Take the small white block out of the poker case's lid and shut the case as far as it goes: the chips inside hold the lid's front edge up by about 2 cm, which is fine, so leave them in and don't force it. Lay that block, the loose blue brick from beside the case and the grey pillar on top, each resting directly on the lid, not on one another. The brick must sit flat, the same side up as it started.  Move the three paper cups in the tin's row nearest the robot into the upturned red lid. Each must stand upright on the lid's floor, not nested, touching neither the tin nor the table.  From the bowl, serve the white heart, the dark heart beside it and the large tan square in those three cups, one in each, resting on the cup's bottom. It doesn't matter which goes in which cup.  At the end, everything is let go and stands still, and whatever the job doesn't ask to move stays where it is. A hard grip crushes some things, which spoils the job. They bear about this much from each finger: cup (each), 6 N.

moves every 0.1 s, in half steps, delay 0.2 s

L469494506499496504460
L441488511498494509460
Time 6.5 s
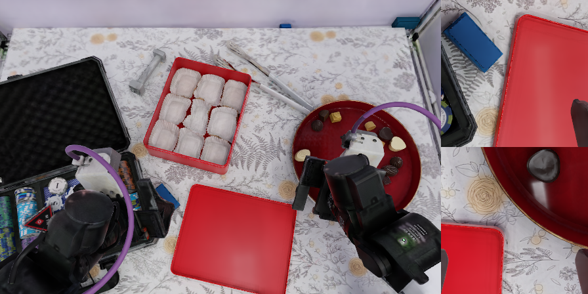C570 R550659287503579561598509484088 L467654280531568567592461497088

L423484514497492510461
L412480518501492511488
L415476517504496511493
L411478519504498511500
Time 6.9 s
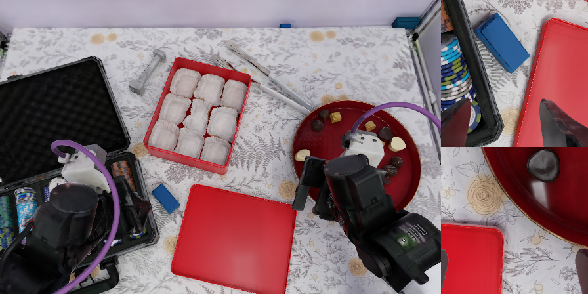C570 R550659287503579561598509484088 L458656281524572565593465504042

L436478514504500511500
L437480515504502511500
L433478517504502511500
L415480523503498513500
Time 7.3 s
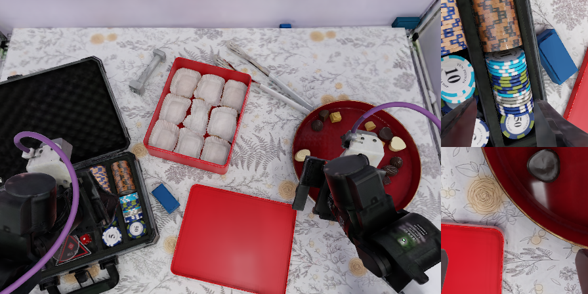C570 R550659287503579561598509484088 L445656283516574565595470511038

L431480520504498511500
L436484520503502513500
L435486519503504513500
L413486523501498514500
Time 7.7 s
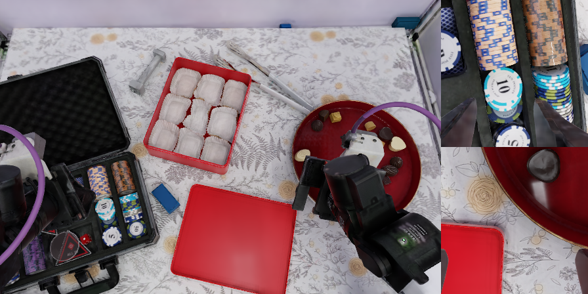C570 R550659287503579561598509484088 L433655285510575565595474515038

L430484522504500511500
L432484522503502513500
L431484523503502513500
L414482527504500514500
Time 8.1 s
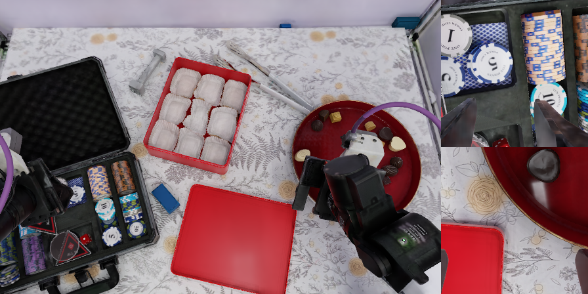C570 R550659287503579561598509484088 L422656287503577564596480520038

L431482523504500511500
L431482523505500512500
L427480528506502515500
L411480532504498517500
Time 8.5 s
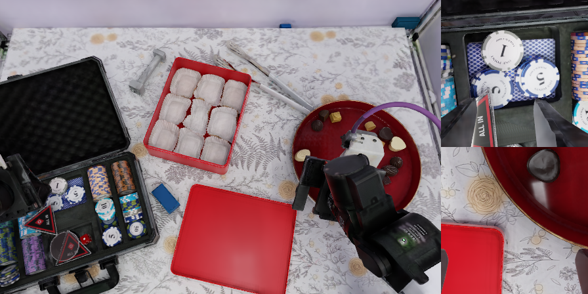C570 R550659287503579561598509484088 L411657288497579562596484524038

L425480531507498514500
L425478531507500514500
L421476533508500515500
L412476536509498518500
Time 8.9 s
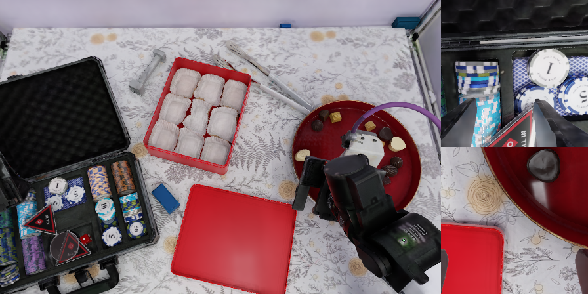C570 R550659287503579561598509484088 L400659290492580559596489528038

L419476534507498516500
L436486530508500515500
L446490528510500513500
L450494526510500513500
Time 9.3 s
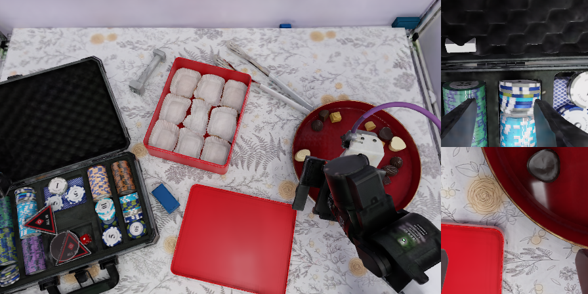C570 R550659287503579561598509484088 L390659292487581558595494531038

L457496524508500512500
L461496522507500511500
L465496520508500509500
L465494517508500509500
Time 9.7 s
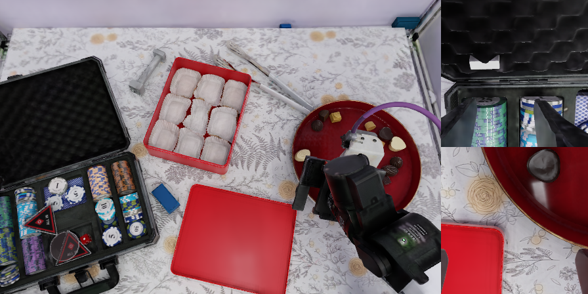C570 R550659287503579561598509484088 L385661293484580558595496531038

L465494517508500509500
L466496516507500511500
L472496515506500508500
L477492512506500508500
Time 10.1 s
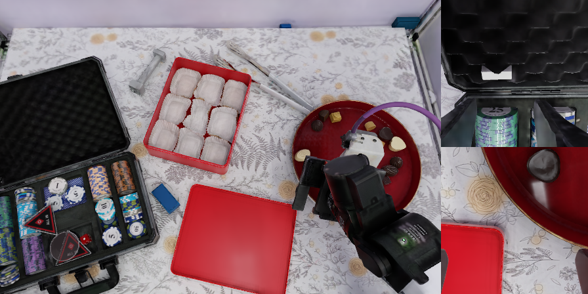C570 R550659287503579561598509484088 L382662294483580558595497532038

L481490510505500507500
L482490509505500507500
L482490509505500507500
L482490509505500507500
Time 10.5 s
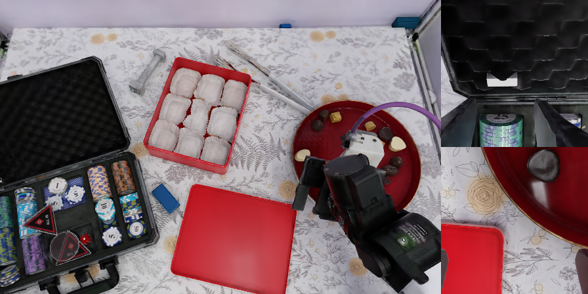C570 R550659287503579561598509484088 L381663295482579559595498532038

L485490508503500505500
L489492507
L493494505
L495492506
L496490505
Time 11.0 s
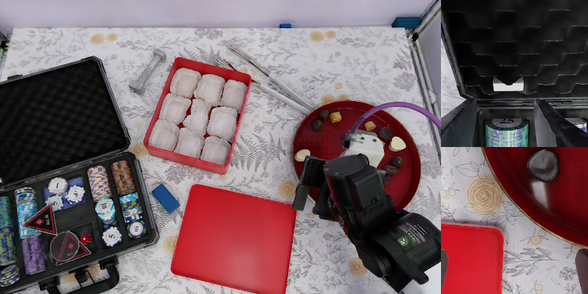C570 R550659287503579561598509484088 L380663296481578559595499531038

L496492505
L499496502
hold
hold
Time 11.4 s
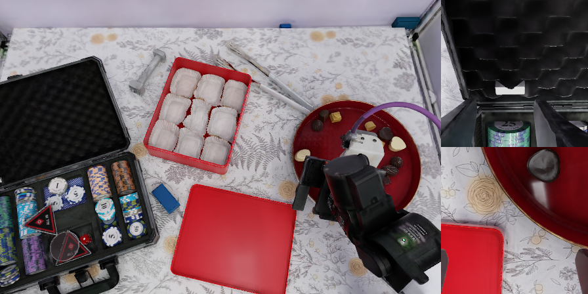C570 R550659287503579561598509484088 L379662296481577560595500531038

hold
L502516504
L504528508
L504530508
L506536502
L511540496
L513544490
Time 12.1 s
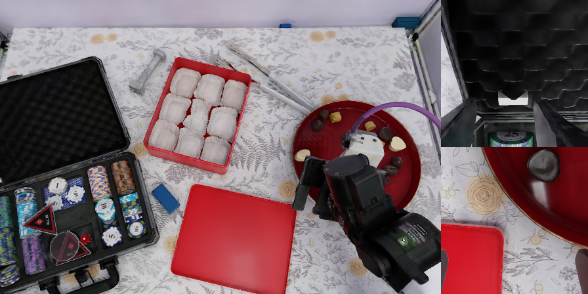C570 R550659287503579561598509484088 L378663298480577561595500531038

L515544489
L515542489
L513538490
L513540490
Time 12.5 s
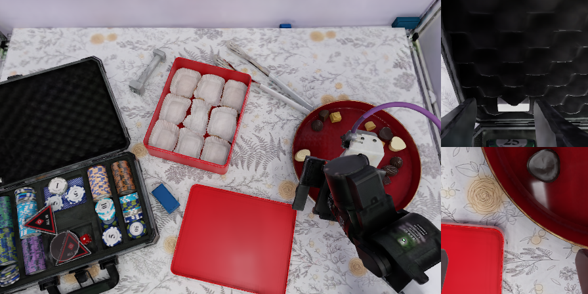C570 R550659287503579561598509484088 L378666298480576561595500531038

L513536490
L513530490
L513524490
L513522490
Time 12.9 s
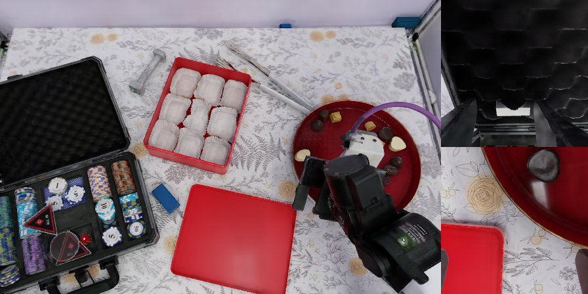C570 R550659287503579561598509484088 L378668298480576561595500531038

L515522489
L515520489
L508512494
L504504498
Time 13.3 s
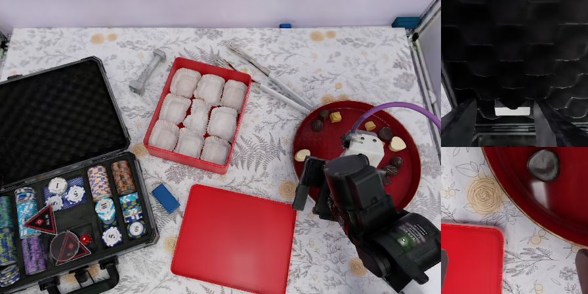C570 R550659287503579561598509484088 L378670297480577561595500531038

L504504498
L506504499
L504504498
L504504498500500500475
L504504498500500500475
L500504497500498500482
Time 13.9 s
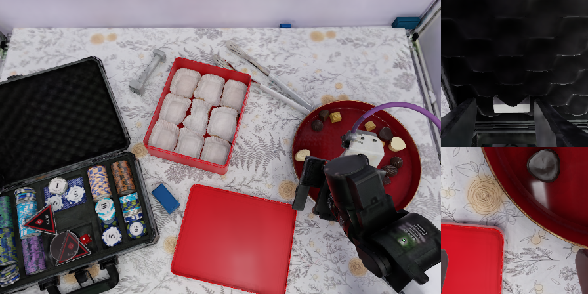C570 R550659287503579561598509484088 L379671297480577560595500531035

L497500497500498500492
L497500497500498500492
L497500497500498500491
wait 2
L498476499
L500452497
L529428490
L558406483
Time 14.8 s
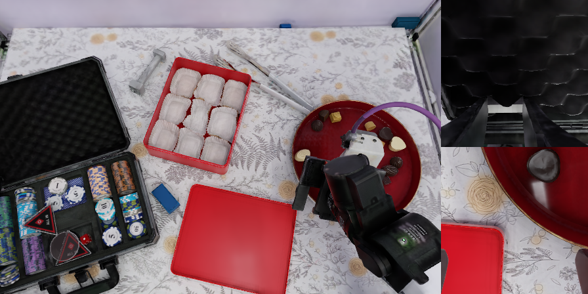C570 R550659287503579561598509484088 L379671297481577561595499531023

L585416483
L595436483
L592466478
L564492473495494496490
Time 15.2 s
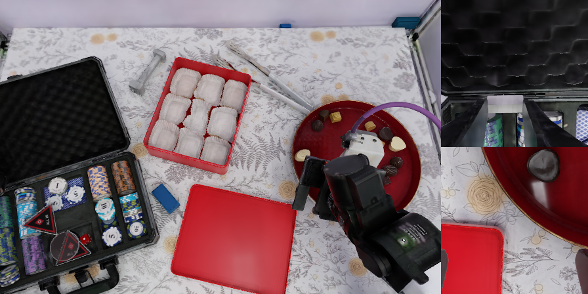C570 R550659287503579561598509484088 L388662296481577561596501530023

L564502467493492496490
L565498469497492497490
L579494467498492499490
L566490474
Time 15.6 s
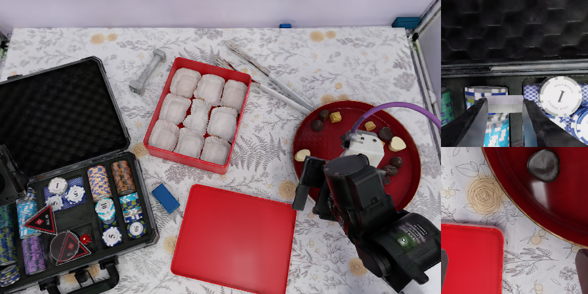C570 R550659287503579561598509484088 L400661294481577561596500529023

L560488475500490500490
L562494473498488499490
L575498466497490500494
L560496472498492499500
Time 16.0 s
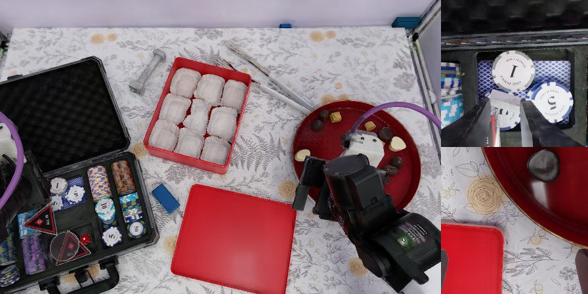C570 R550659287503579561598509484088 L412660291482577562596500528016

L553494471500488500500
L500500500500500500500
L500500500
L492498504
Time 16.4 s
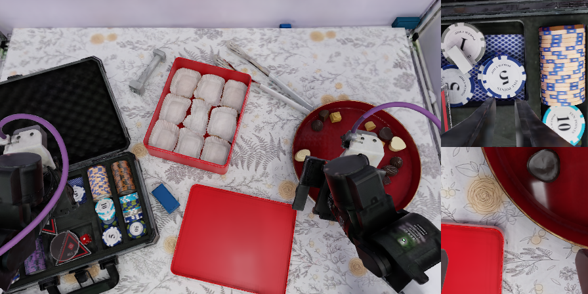C570 R550659287503579561598509484088 L424661289483577562596500527013

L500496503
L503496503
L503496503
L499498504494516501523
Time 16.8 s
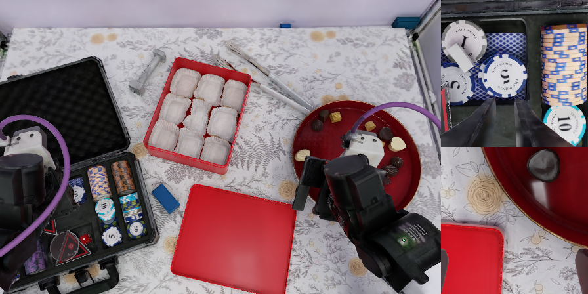C570 R550659287503579561598509484088 L423661289482577561596500528013

L492498506489530501523
L491498508482542503517
L487492510480548502500
L493484512480552502500
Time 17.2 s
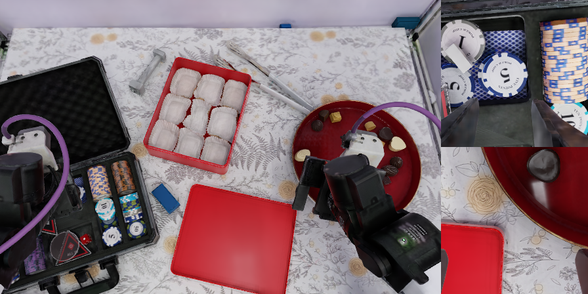C570 R550659287503579561598509484088 L423663288485579559597501522035

L494484510480556502500
L493490505479556503500
L494492501477556502500
L493494499477556502500
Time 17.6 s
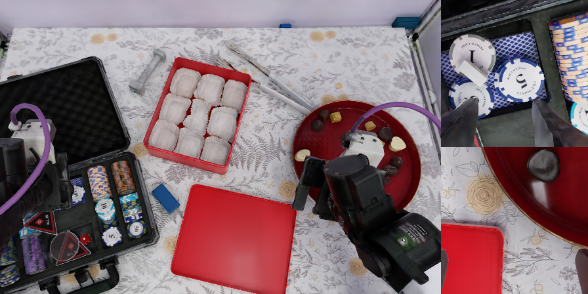C570 R550659287503579561598509484088 L420663291495585553600505502036

L492494501476556501500
L490496499476556501500
L490498497476556501500
L491498495477554499500
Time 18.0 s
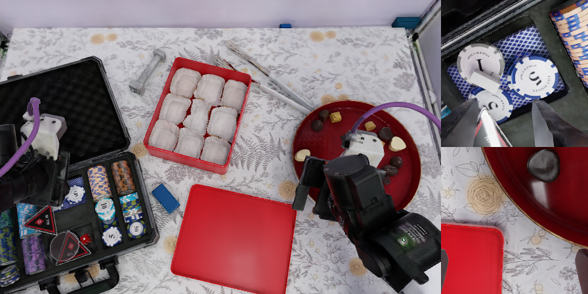C570 R550659287503579561598509484088 L417665292504590543597506479036

L492496494477552499500
L495494493481542497500
L496494492483540496500
L495496491483540496500
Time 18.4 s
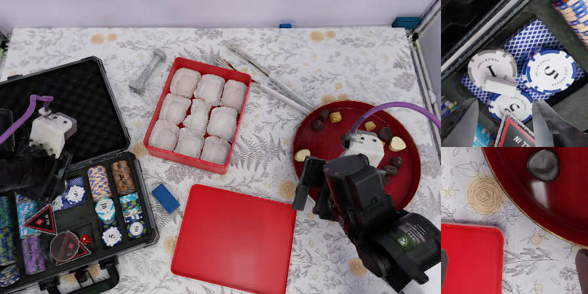C570 R550659287503579561598509484088 L415667293510594532590505457036

L494494492483536496500
L498492493488526495500
L502488488492516494500
L505484488495510493500
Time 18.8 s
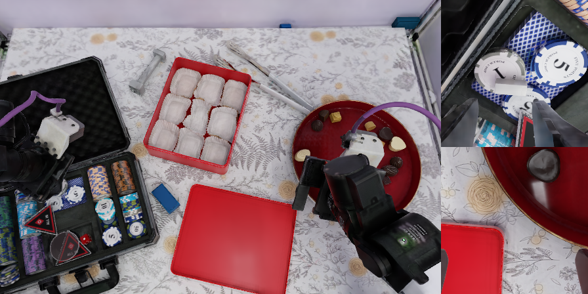C570 R550659287503579561598509484088 L413668294513597523582503442036

L505482491496506492500
L506482492496504492500
L505486494498502493500
L505492494
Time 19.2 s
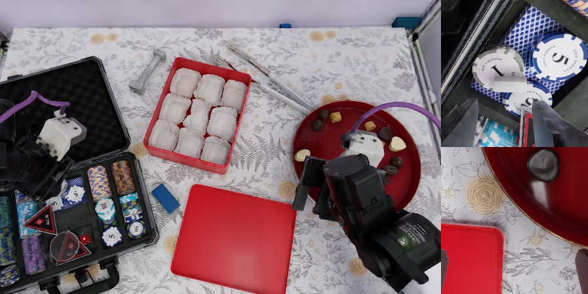C570 R550659287503579561598509484088 L413668293514597520579501438036

L504496495
hold
hold
hold
